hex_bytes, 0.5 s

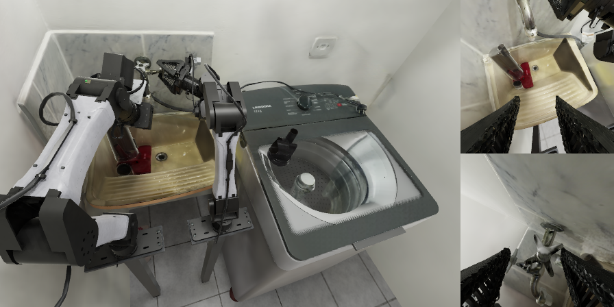R -176 442 723, -94 -24 23, -13 90 42, 78. L -198 475 496, 2 79 61, 100 -1 -1, 56. Camera 904, 12 76 64, 99 -15 0

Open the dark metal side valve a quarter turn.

89A7495BC7647FA8CC2B1800800800800800800667
